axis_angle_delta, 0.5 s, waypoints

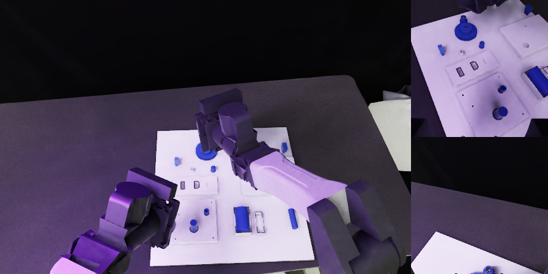R 515 -58 107, 85 30 -43, 32 -95 -2, 50. L 283 69 103, 58 -44 -68, -54 -84 8, 35. Camera 14 7 814, 57 -6 -82, -11 -99 0

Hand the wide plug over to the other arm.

right position: -1.9 -6.0 3.1; rotation: 0.12 -0.86 -0.49 13.5; gripper: 3.6
left position: 5.0 -2.0 3.2; rotation: 0.12 0.29 0.95 27.7; gripper: 3.5
